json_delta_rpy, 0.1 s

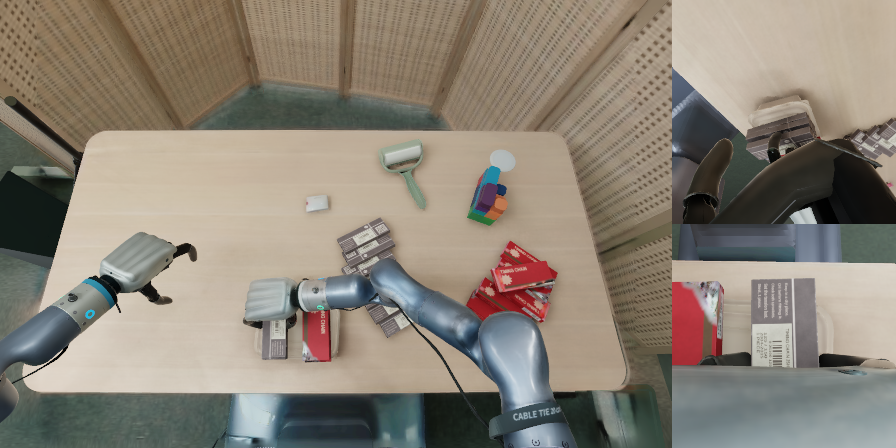R 299 107 95, -50 -2 -87, -3 100 0, 49, tips -19 92 121, -37 132 137, -41 83 88, -49 72 69, -62 80 53. L 370 277 211, -18 -44 -88, 92 -38 0, 76, tips 17 76 131, 31 139 140, 31 77 82, 45 70 68, 61 81 61. Camera 223 -27 897, 36 1 -93, 2 -100 0

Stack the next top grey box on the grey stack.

{"right": {"position": {"x": -0.1, "y": 0.0, "z": -0.7}, "grip": 0.27}, "left": {"grip": 0.83}}
